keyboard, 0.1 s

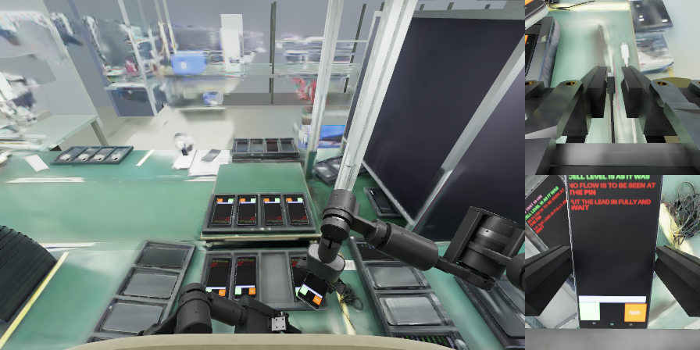R 182 694 337, 8 98 15, 81 2 -58, 74. L 93 715 191, 71 70 -2, -2 -1 -100, 15. Base. Camera 753, 0 61 80, 100 0 0

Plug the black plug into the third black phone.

R> d1 s1 e1 x11 L> a1 f1 w2 z2
